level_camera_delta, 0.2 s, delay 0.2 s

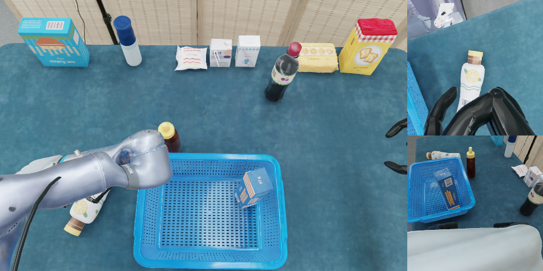R 363 526 182, -75 62 22, 28 0 96, 52, tips -14 90 123, -27 132 142, -29 79 90, -40 82 72, -55 80 61. L -308 649 108, -1 98 -19, -95 5 30, 56, tips 16 88 124, 34 135 140, 32 78 86, 43 81 68, 57 78 58. Camera 832, 2 93 37, 100 -2 0

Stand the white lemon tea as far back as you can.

R500500500500500500506t500500500i500500500 L503512498525444481536t503490509i499515499
